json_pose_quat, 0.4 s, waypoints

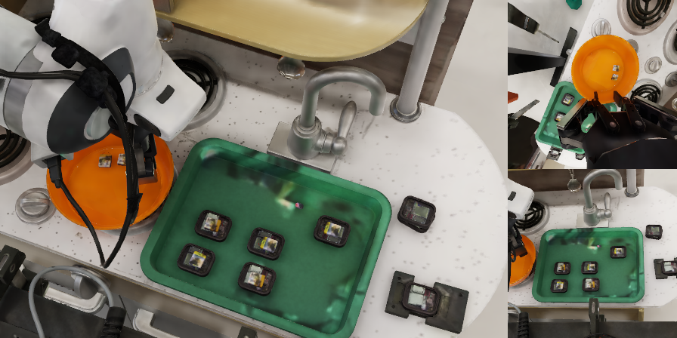R 551 97 84, 1 -1 -100, 85 52 1, 41. Camera 153 -209 954, 44 18 -88, 38 -93 0
{"arm": {"position": [0.551, 0.097, 0.084], "rotation": [0.007, 0.490, 0.872, 0.001], "gripper": 0.041}}

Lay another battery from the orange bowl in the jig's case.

{"arm": {"position": [0.558, 0.160, 0.076], "rotation": [-0.002, 0.534, 0.846, 0.000], "gripper": 0.042}}
